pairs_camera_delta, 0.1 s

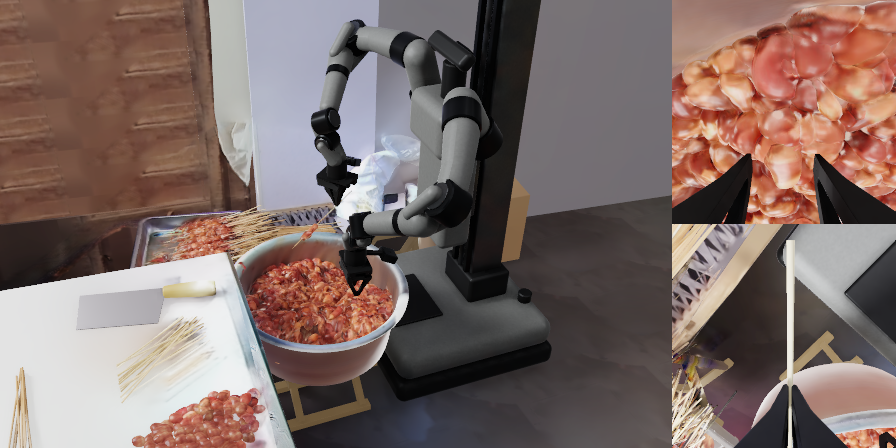R 4 -62 2114, 1 83 56, 87 27 -41, 2. L 50 167 1964, 0 83 56, 25 54 -80, 39. Camera 1601, 0 -83 -56

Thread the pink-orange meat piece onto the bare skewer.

R: position x=+0 y=+0 z=+0 grip=-2 | L: position x=-1 y=+4 z=+3 rotation rx=+0.0 ry=-0.5 rz=+0.0 grip=+2
